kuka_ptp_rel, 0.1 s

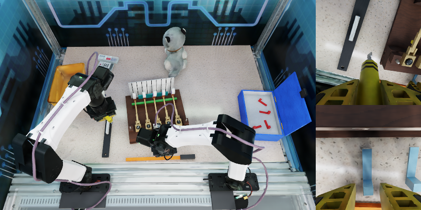R joints 70 104 61 -44 11 61, 136 -21 18, 18 -3 -98, 14 -99 6, 23. L joints -21 80 74 -78 4 -44, 224 205 178, 6 -8 -100, 36 -93 9, 21. Camera -173 7 956, 50 0 -87, -1 -100 0

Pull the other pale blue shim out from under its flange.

R: PTP_REL {A1 -0.05, A2 -0.33, A3 0.35, A4 -0.73, A5 0.00, A6 -0.04}
R: GRIP(23.6)
L: PTP_REL {A1 -1.87, A2 0.98, A3 0.83, A4 0.13, A5 -0.33, A6 -1.74}
L: GRIP(0.0)
